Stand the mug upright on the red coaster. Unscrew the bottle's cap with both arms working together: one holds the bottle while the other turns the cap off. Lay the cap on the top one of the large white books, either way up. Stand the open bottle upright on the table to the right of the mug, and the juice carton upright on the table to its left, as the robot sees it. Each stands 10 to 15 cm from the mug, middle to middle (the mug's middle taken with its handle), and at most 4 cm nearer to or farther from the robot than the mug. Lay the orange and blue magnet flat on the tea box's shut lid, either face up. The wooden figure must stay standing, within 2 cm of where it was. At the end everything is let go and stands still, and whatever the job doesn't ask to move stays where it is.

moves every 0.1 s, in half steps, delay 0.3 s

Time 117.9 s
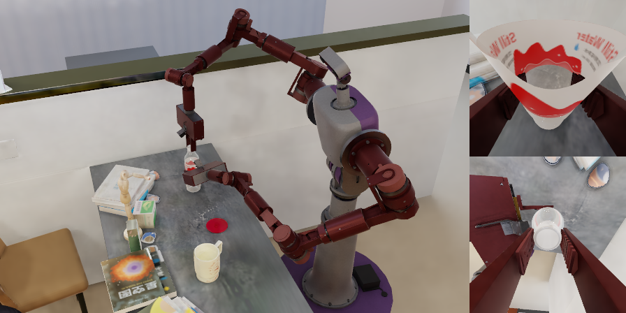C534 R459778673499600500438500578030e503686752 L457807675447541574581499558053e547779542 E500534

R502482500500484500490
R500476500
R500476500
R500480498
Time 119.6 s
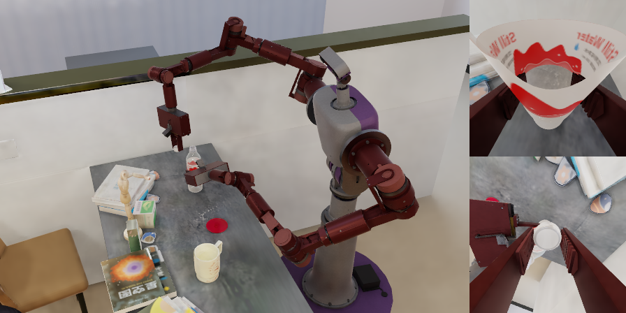C534 R439779669508599486441515579030e497697744 L460805672447541574581500558053e549781537 E500534

R383548473502532517490 L532500435e519506428
R385548473502532525490 L529498439500502500490
R385550473504532534490 L527498447500504500490
R401552477505528538490 L521500456500504500490
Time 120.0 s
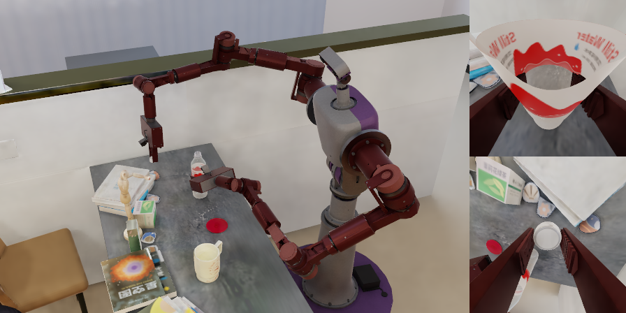C534 R415789663496599485462513592030e491705730 L467805660447542574581500559053e552784525 E500534

R416554480505526540490 L519502463500504502490
R451546490504516528490 L512506476500504502490
R481538495503506515490 L508510485
R494528499503502507490 L504510493
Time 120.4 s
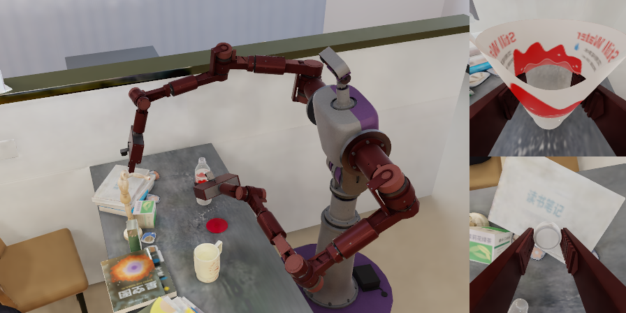C534 R392800658466594491483503599030e490711719 L471804650448541575582500557053e555784514 E500534

R498524500 L500510498
R500514500500500502516 L500506500500502500536
R500504500500500500516 L500500502500502500536
R500500500500500500507 L498498500500500500519
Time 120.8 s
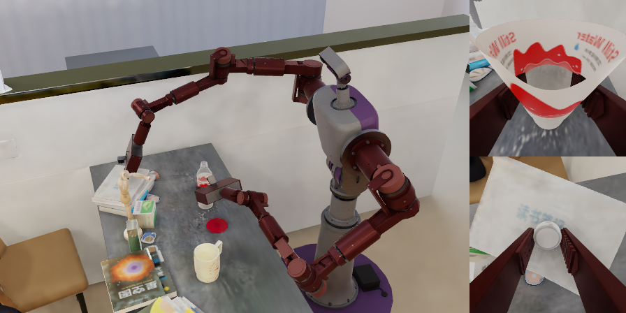C534 R390806657460592494485500599030e489713718 L472806648449541576583499556053e557784511 E500534

hold
hold
hold
hold
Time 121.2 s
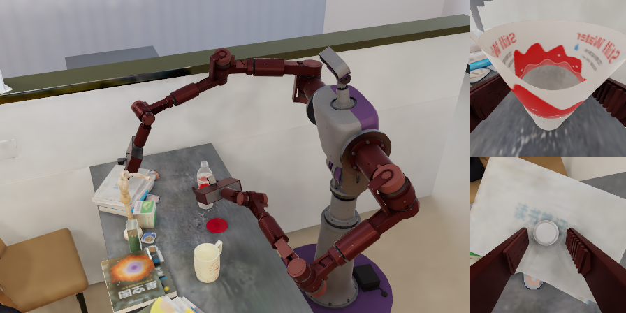C534 R389807657459591494485500599045e489714717 L472806648449540576583500556087e556784511 E500534

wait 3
R500492500 L509494490
R500486500 L515490479
R502474500 L527480455
R501464502 L539472437
R510468511498506508500 L527474428486504497500
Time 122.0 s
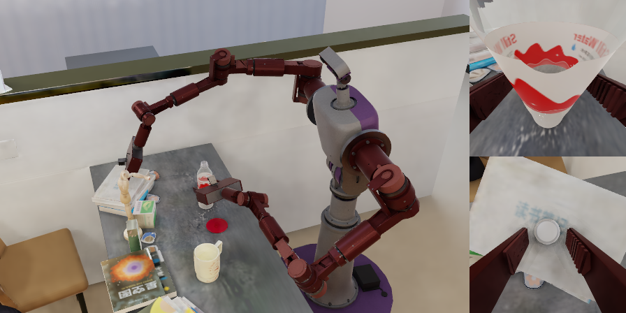C534 R390807657460591494485500599045e489713718 L474806647450540576583499555087e557783507 E500534

R519478517494510515500 L511480429473510492500
R532490530494510517500 L494474406462514489500
R542496541496512518500 L485474383456516487500
R551502551496512516540 L480470370458516486460
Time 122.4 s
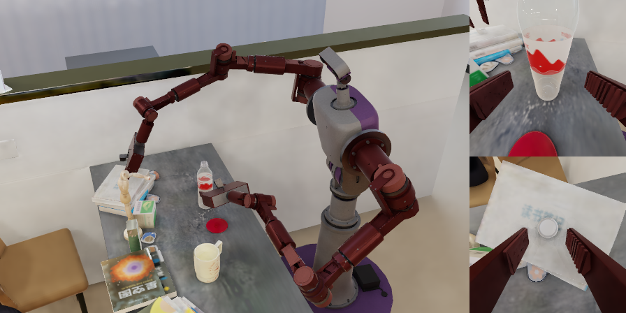C534 R393802658455589494490502599045e490707723 L480801633454549574585502552087e557771496 E500534

R556506557496512516540 L480470368460514486460
R557512563497510514523 L480472366460514486472e500424482
R557512561498506510500 L482474368462514487487e498440491
R557514565501506506500 L483476371464514485495
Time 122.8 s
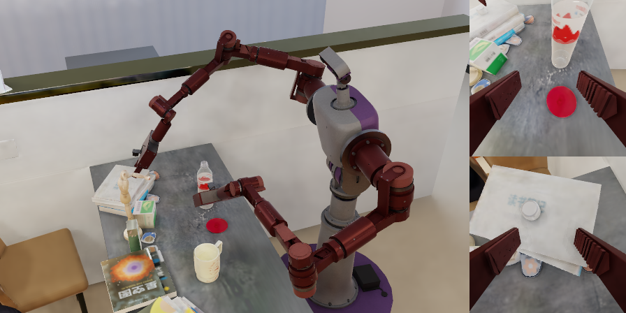C534 R403802668444583496500505600085e494697735 L477796607469574560592508539052e550742486 E500534

R554516566501506504500 L483476371462516487500
R545518562502502499500 L483474371460516486500
R537520560506500493500e515502549 L483474371460516486500
R526522547506498491500 L486476384462516487500
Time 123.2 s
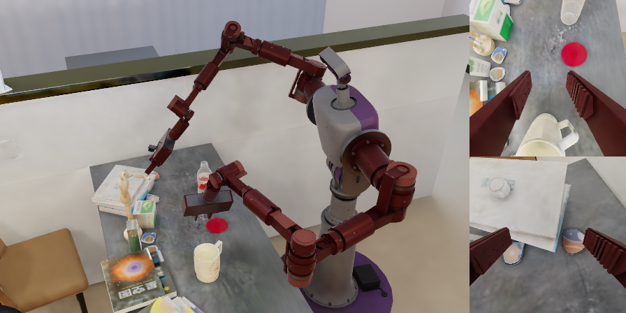C534 R415806681440580498505506600089e498690745 L474792579483591539596508525041e549728485 E500534

R518526537507496489500 L490480397464516487500
R509520521504496491500 L492486437472512489500
R504514509501498494500 L496490466481508493500
R501508504 L499496487490504498500e493500513
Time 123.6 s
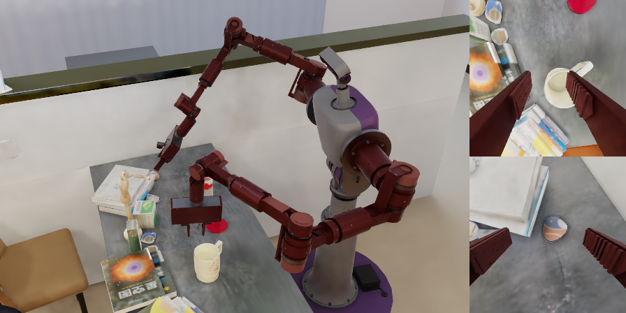C534 R420810691444583500503502600089e501690752 L471788554496599513599503511041e546719489 E500534

hold
hold
hold
hold
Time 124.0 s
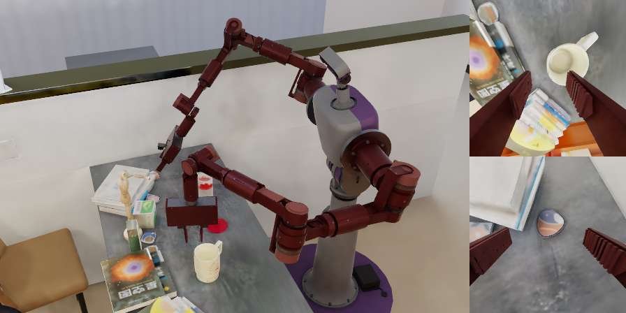C534 R421812693446584501502501600089e500691753 L471787550499600504600500507041e544716494 E500534

R493508503 L498514500
R487518503 L498528500
R474540506 L498552501
R463556508 L496572501502502500500
R465554508502500499500 L500572502
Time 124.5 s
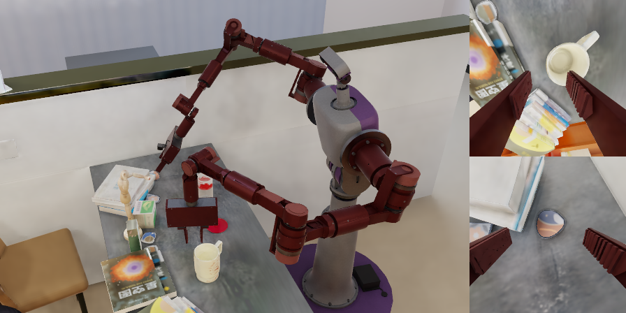C534 R420813693446584501503501600089e499693752 L471790550499600504600500507041e544718493 E500534

R472548504 L500562502
R479534501 L500548502
R485528501 L501538502
R494514501 L502520500
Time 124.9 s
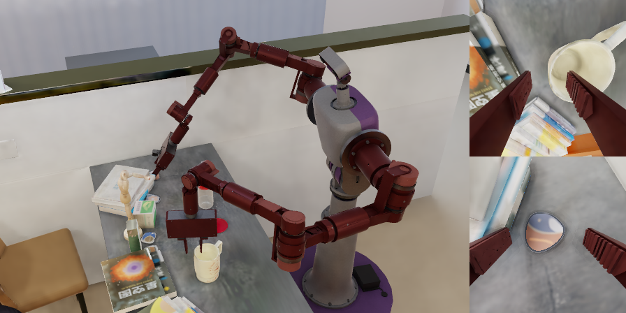C534 R412824696447585502503499600089e496700750 L470803550499600505600501507041e543724493 E500534

R500504500 L500506500
hold
hold
R498500500
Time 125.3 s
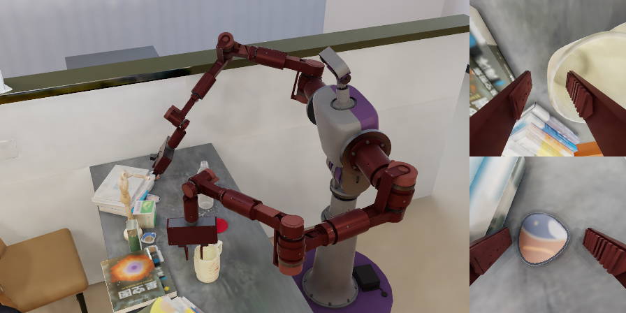C534 R411828696447585502503499600089e495703748 L470809550499600505600500507041e543727493 E500534

R500502500
R500504498
hold
R500504500
hold
R500504500
hold
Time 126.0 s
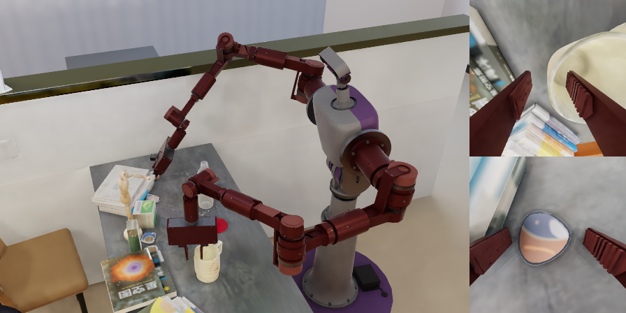C534 R411828696447585502503499600089e495704748 L470809550499600505600500507041e543727493 E500534

R500504502
R500504500
R500500500
hold
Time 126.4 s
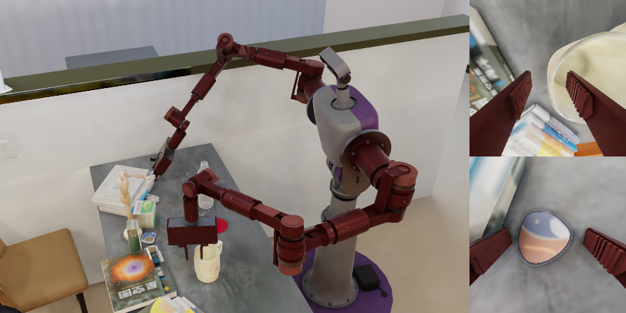C534 R411829696447585502503499600089e494704748 L470809550499600505600500507041e543727493 E500534

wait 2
R500502500
hold
R500500500500500500460 L500500500500500500460
R500500500500500500460 L500500500500500500460
R500500500500500500481 L500500500500500500481
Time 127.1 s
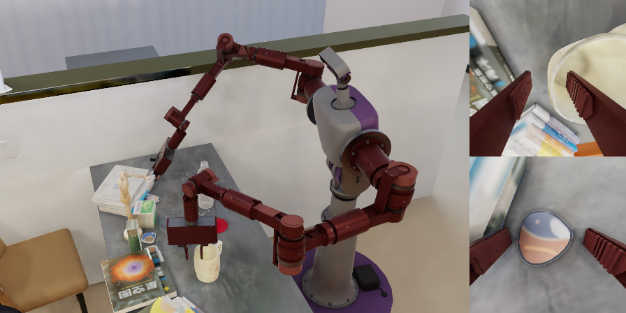C534 R411829696447585502503500600089e494704748 L470809551499600505600500506041e543727494 E500534

R498500500500500500484 L500500500500500500494
R500500500500500500484 L500500500500500500494
R500500500500500500484 L500500500500500500494
R500484500 L500488500
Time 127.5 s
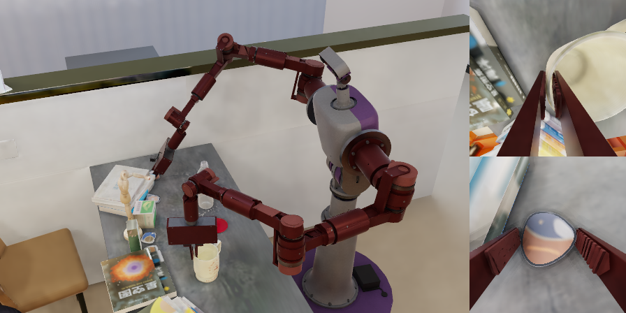C534 R410829695447585501502500600067e495704748 L470808551499600505600500506007e543727494 E500534

R500468500 L500478500
R500460498 L500470500
R498454500 L498466500
R498470500 L500478500
R498490500 L500494500
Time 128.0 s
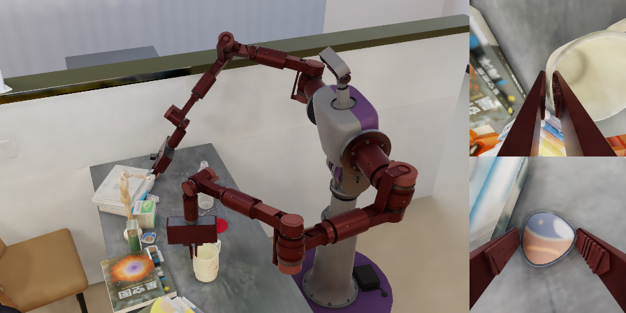C534 R411825695447585502503500600067e495702749 L470806550499600504600501506007e543726494 E500534

hold
hold
hold
R499486498 L501498504500496500494
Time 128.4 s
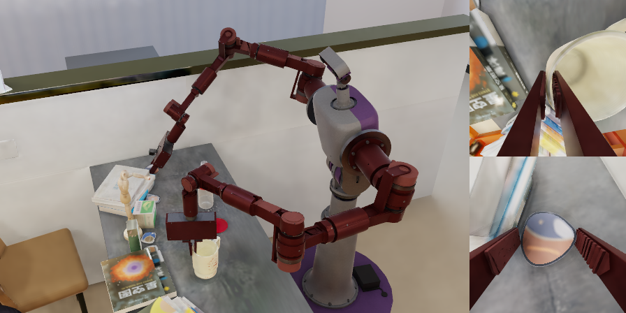C534 R410821695447585501503500600067e497699750 L469803550499600504600501506007e543724494 E500534

R499474496500496500490 L502496509500492500494
R495446485500490500490 L505496524500484500494
R490424473500486500490 L507498539500476500494
R485412443498476501490 L512500562500472500494
R484410418498466501490 L515502577500468500494
R487426398498458500490 L516502588500466500494
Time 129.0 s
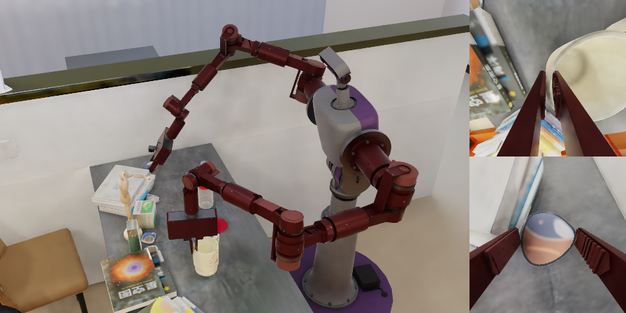C534 R410811692447585498496499600067e498696751 L471803554499600504598500519007e542724496 E500534

R490444387498454500490 L518502590500466500494
R496468378498448500490 L519500593500468500494
R503484373498444500490 L519500595500466500494
R509504373498440500490 L519500595500466500494
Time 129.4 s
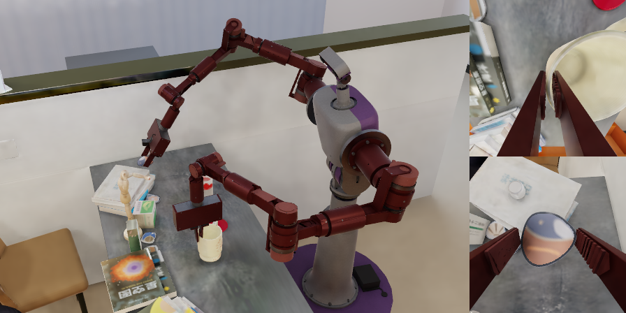C534 R407795672450585482465499594067e498695750 L474803572498600503590500544007e538722505 E500534

R514514372498438500490 L519498593500466500494
R517530375499434498490 L517498586500466500494
R520538377499432498490 L514500579500468500494e487506563
R523548394499434498490 L511504558498472500494e491510549
